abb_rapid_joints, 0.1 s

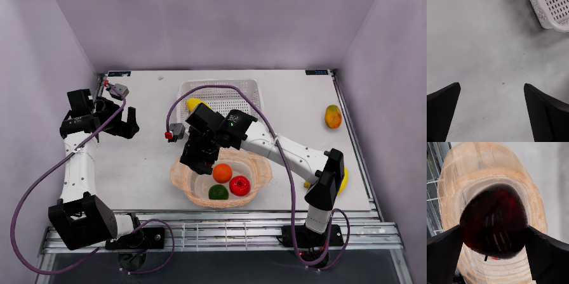R joints 59 104 106 -62 -12 -16, 195 69 210, 7 52 -85, 98 -19 -3, 73. L joints 15 75 70 -43 29 28, 340 326 215, 69 -32 -65, -41 -91 2, 84. Camera -172 19 959, 50 1 -86, -1 -100 -2
T_ROB_R: MoveAbsJ [58.7,104.1,105.7,-61.8,-12.2,-15.9], vmax, fine, tool0;
T_ROB_R: g_MoveTo 72.7;
T_ROB_L: MoveAbsJ [15.3,75.4,70.2,-43.1,29.2,27.5], vmax, fine, tool0;
T_ROB_L: g_MoveTo 83.9;

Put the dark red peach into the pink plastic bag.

T_ROB_R: MoveAbsJ [59.9,103.8,103.6,-61.8,-10.0,-16.4], vmax, fine, tool0;
T_ROB_R: g_MoveTo 32.8;
T_ROB_L: g_MoveTo 84.0;
